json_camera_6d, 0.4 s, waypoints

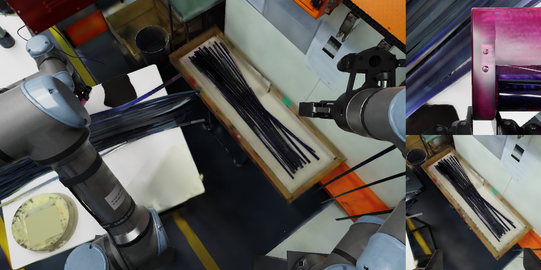R 269 -56 611, 4 -12 99, 100 4 -4, 88. L -478 -153 1140, 5 37 93, -95 -27 16, 23. Camera 1072, -4 -36 -93
{"right": {"position": [0.269, -0.056, 0.611], "rotation": [0.033, -0.992, -0.121, 0.999, 0.038, -0.039], "gripper": 0.088}, "left": {"position": [-0.478, -0.153, 1.140], "rotation": [-0.311, 0.888, -0.338, -0.949, -0.273, 0.155], "gripper": 0.023}}

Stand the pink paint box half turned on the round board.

{"right": {"position": [0.269, -0.056, 0.611], "rotation": [0.033, -0.992, -0.121, 0.999, 0.038, -0.039], "gripper": 0.088}, "left": {"position": [-0.573, -0.064, 1.099], "rotation": [0.165, 0.916, -0.366, -0.985, 0.171, -0.018], "gripper": 0.000}}
